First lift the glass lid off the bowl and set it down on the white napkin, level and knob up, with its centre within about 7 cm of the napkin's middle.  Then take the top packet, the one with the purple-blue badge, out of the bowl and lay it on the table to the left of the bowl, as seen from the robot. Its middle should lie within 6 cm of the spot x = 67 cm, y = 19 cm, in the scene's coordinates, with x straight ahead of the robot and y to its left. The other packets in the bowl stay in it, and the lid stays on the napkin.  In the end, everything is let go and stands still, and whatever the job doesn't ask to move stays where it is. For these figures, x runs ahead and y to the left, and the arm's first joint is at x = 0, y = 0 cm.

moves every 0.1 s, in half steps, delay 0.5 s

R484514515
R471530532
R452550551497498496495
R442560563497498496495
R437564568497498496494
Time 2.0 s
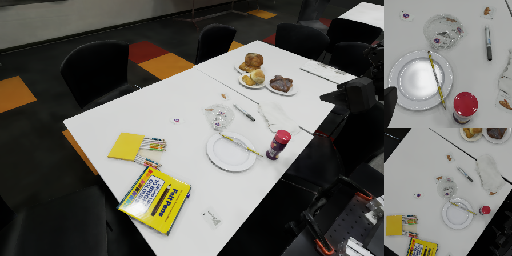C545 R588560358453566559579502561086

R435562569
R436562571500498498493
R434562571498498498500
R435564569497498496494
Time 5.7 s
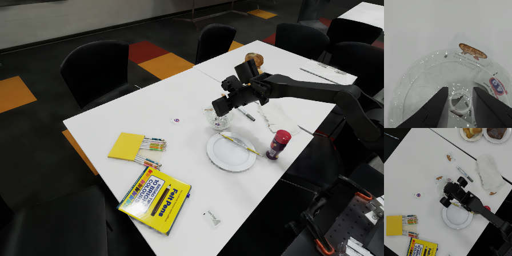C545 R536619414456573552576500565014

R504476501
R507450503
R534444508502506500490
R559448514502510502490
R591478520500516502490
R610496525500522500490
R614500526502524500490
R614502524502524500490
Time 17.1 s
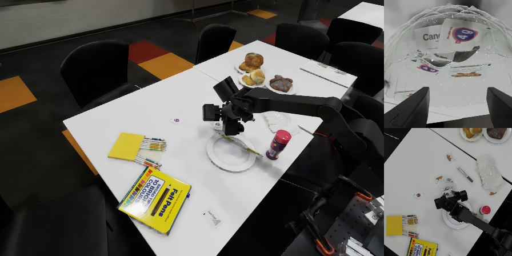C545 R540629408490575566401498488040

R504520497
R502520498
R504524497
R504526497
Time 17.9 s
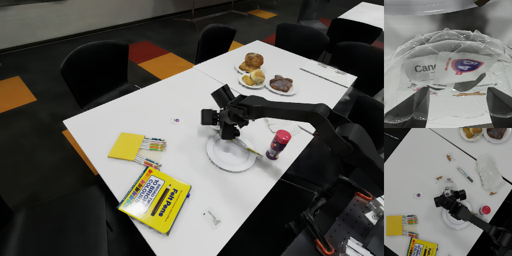C545 R539637410490574566401496490040

R503518495
R503518495
R503518495
R506518497
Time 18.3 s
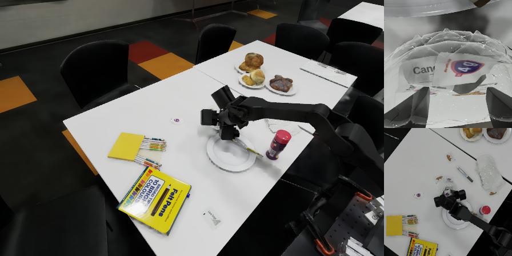C545 R539637411490573567401495490040

R506518497
R505518495
R505518495
R505516495
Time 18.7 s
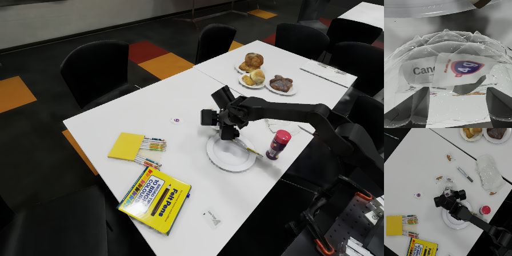C545 R539637411490573567401495490040

R503516495
R505518495
R506518497
R503518495
R506518497
R506518497
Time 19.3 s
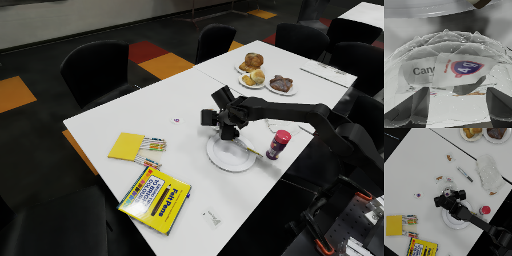C545 R539637411490573567401495490040

R505518495
R505522495
R507528493
R507526493
R505520495
R507522495
R505520495
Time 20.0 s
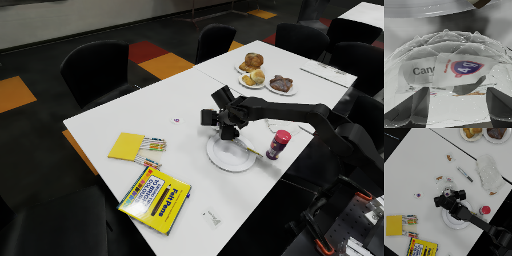C545 R539638411490573567401495490040

R507522495
R507520495
R507522495
R507522495
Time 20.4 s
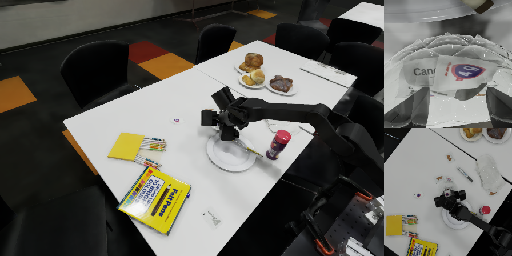C545 R539638411490573567401495490040

R507522495
R507520495
R507520495
R507522495497500494500
R506522497
R505524493494496489500
R509528492491492483500
R507526493492494487500
R507524493495498493500
R509524494495500495500
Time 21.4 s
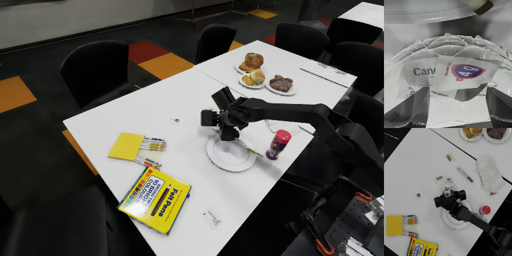C545 R539638410490573568401495490040

R509524492495500495500
R507522495
R507524495
R507522495
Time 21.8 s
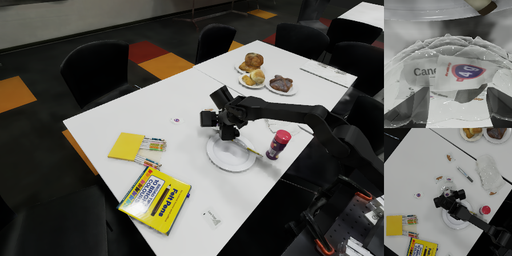C545 R539638410491575566401500487040

R507524495
R507524495
R507524495
R507522495
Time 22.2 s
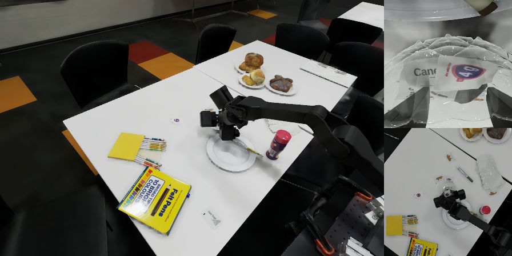C545 R539638410491575566401500487040

R507524495
R507522495
R507524495
R500504498500500500500
R492486501505500503500
R496484503
R500486502500500502500
R503484504499506508500
R503486504499514514500
R505488505497518517500
R507492503497518515500
R504500499497510509500
R502506500
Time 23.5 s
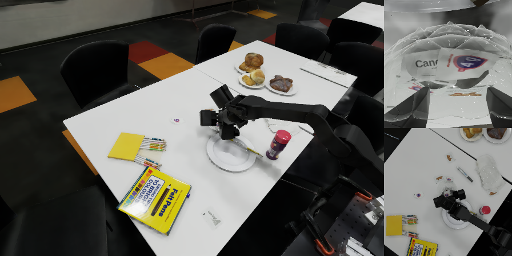C545 R538637410491574566401499487040

R502514498500500498500
R501520496497500496500
R505526495495500495500
R507528493495500493500
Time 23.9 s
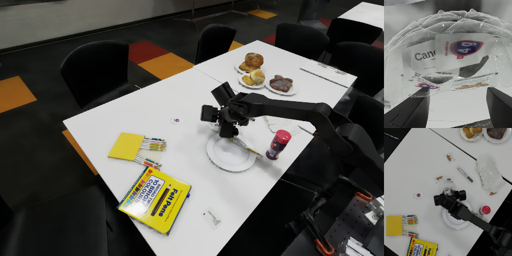C545 R539635411490574566401488499040

R513534492495500493500
R515538491493500493500
R511530494495500495500
R507522495495500495500
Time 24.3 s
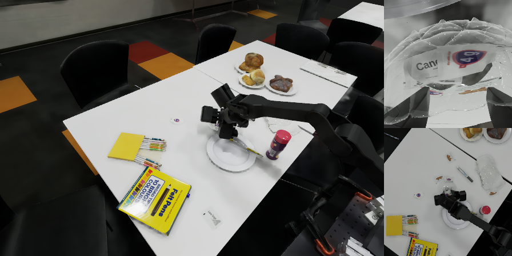C545 R539637411491575566401488500040

R505522493495500495500
R505520495
R505522495
R505522495
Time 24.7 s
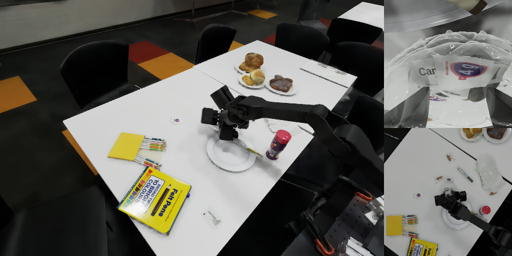C545 R540638410493575565400491500040

R505520495
R505520495
R505520495
R505520495
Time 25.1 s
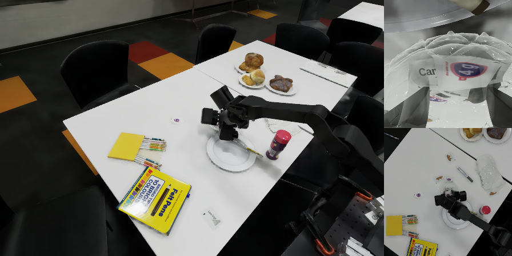C545 R540639410493576565400491500040

R505520495
R505520495
R505520495
R500502498500500502500
R492482501503500506500
R494484501
R498484502500500502500
R500484500498498502500
R497484494495496505500
R499490494491496506500
R499500492491496504500
R499504494494496501500
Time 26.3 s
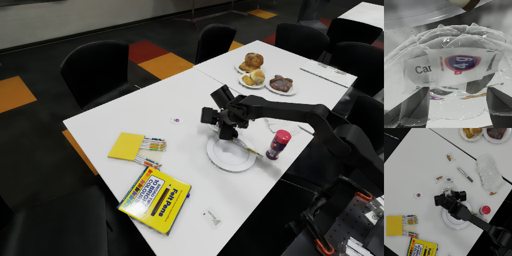C545 R539637410492576565401489500040

hold
hold
hold
hold
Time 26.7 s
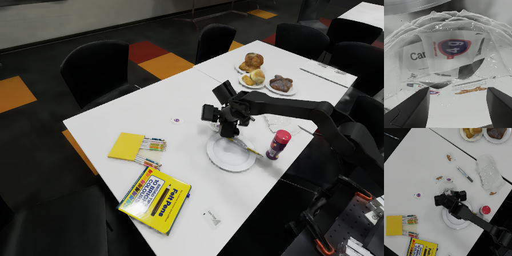C545 R539635409488578562401486498040

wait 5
R504510497501496492500
R507516495503492483500
R507522495501494486500
R505522495499498492500
R503522495496500499500
R505526495495500497500
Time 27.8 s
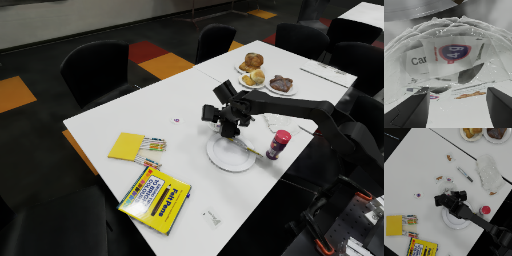C545 R539636409487579560401486497040

R505526495
R507528495495500497500
R505524493
R505518495
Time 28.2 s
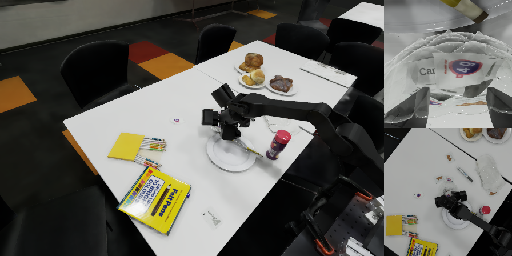C545 R540638408491579561400494493040

R505520495
R505520495
R505520495
R505520495
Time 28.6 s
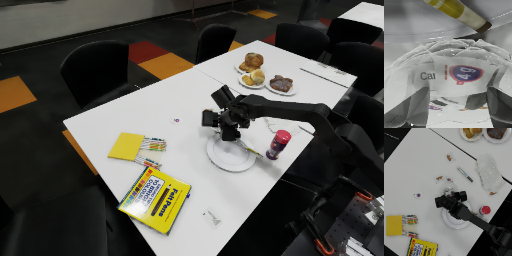C545 R540639408491579561400494493040

R505520495
R505520495
R505520495
R505520495
R505520495
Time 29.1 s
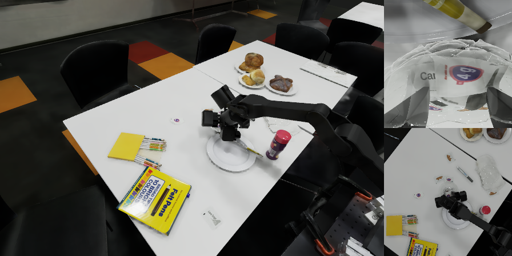C545 R540639408491579560400494493040

R505520495
R505520495
R505520495497500496495
R505520495497500496495
R505520495495500497495
R503520493495500497495
R503518495496500499495
R503518495496500499495
R503518493496500499495
R503518493498500498495
R503520493497500496495
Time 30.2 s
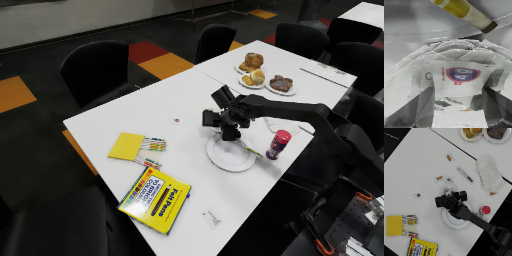C545 R541640408492579560400495493032

R503518493495498497509
R503518495
R503518493
R503518495
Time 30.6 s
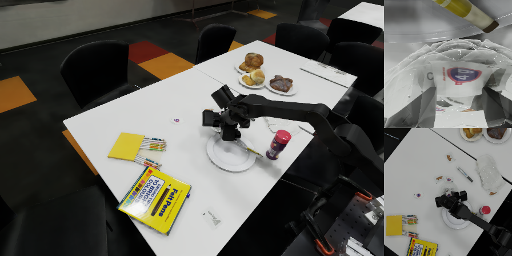C545 R541640408492579560400495494030

R505520495
R503518495
R503518495
R503518495
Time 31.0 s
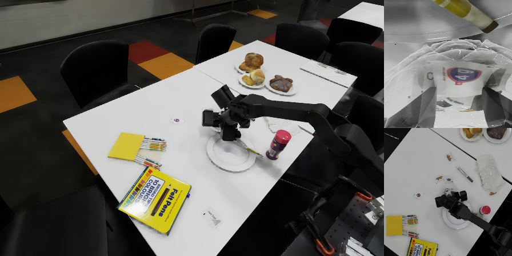C545 R541640408492580560400495493030

R503518495
R503518495
R503518495
R503518495
R503518495
R502510498500500500500
R498504502500500502500
R495498505503500504500
R493492507503500506500
R495486505503500506500
R495476507503500504500
R497456505505500503500
R498438502505500505500
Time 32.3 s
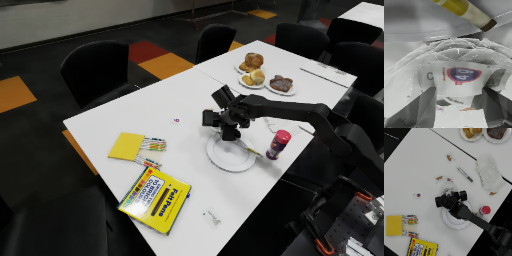C545 R540640408491579561400494493031

R500432500505500505500
R500438500505500505500
R500466500
R500488500
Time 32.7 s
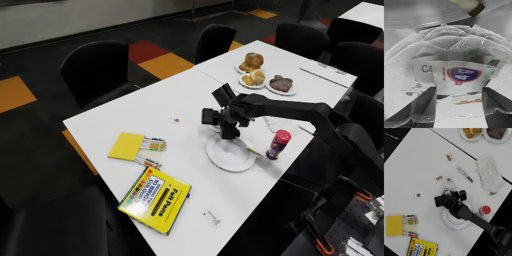C545 R539637409488578562401491493031

hold
hold
hold
hold
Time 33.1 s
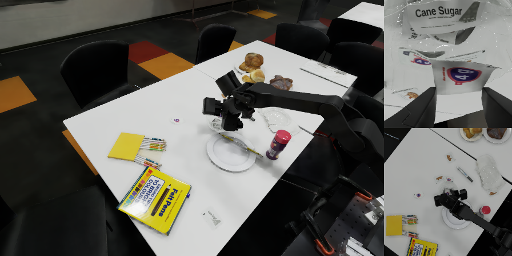C545 R539625410486575565401488492031

R477500488502488498500
R457500473503474495500
R425498457507454493500
R411502445510444490500
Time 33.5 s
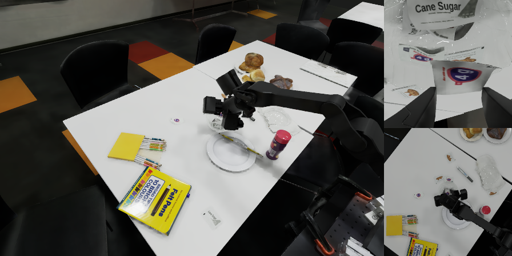C545 R539624410486575565401488492031

R406506444515444491500
R408514441515448493500
R429538456509466496500
R450554468506482497500
R468560481
